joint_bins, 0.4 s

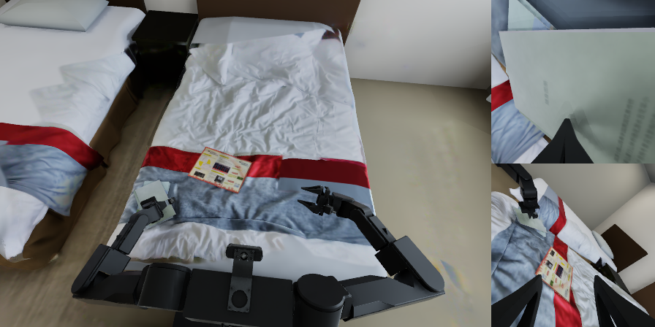R joints -51 68 59 -103 -18 29 -40, 394 -200 260, 20 98 1, 67 -14 73, 49. L joints 2 -54 -9 102 8 -31 -64, 393 453 17, 51 36 -78, -64 -45 -63, 0. Camera -101 -2 1152, 57 3 -82, 9 -100 3

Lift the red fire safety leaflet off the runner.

128 128 128 128 128 128 128 127 130 122 133 136 140 125 118 0
